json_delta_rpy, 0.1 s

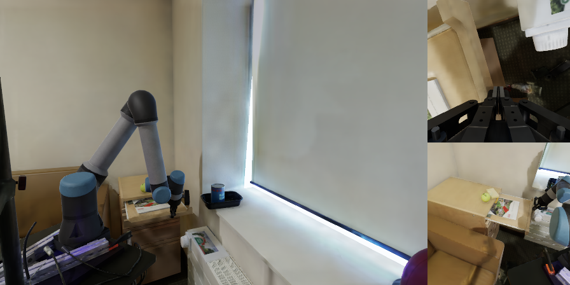R 456 -81 -37, 25 34 -91, -73 -55 -40, 1. Camera -458 -813 531, 88 45 -13, 46 -89 1

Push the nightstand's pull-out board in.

{"arm": {"position": {"x": 4.2, "y": 4.2, "z": -0.2}, "grip": 0.00}}
